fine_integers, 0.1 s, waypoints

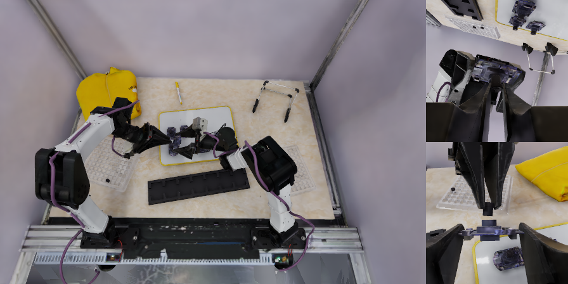R 325 74 147, 9 99 11, 100 -9 -1, 64. L 324 114 159, -5 -72 -70, 96 16 -24, 13. Camera -82 -48 931, 46 -2 -89, 0 -100 2
32519,7389,14736,-11940,-10868,-13191,6431,32374,11394,15949,15502,20321,-9072,1276

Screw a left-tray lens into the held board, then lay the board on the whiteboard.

32465,7395,14735,-11922,-10910,-13168,2350,32220,10931,16690,15479,19932,-9322,0
